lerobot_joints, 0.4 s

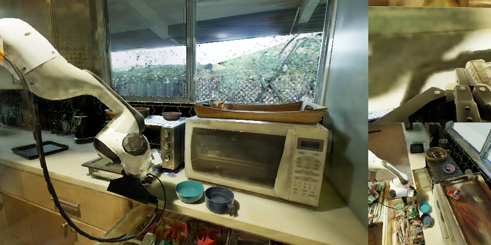R joints 10 9 -29 -135 80 135 -102, 555 -73 44, 49 50 -71, -40 86 32, 1. Camera 37 -594 433, 86 48 -18, 49 -87 0
{"j1.pos": 10.2, "j2.pos": 9.0, "j3.pos": -29.2, "j4.pos": -135.4, "j5.pos": 80.2, "j6.pos": 135.5, "j7.pos": -101.8, "grip.pos": 2}

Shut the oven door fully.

{"j1.pos": 11.0, "j2.pos": -0.5, "j3.pos": -29.3, "j4.pos": -134.6, "j5.pos": 66.9, "j6.pos": 136.7, "j7.pos": -86.8, "grip.pos": 1}
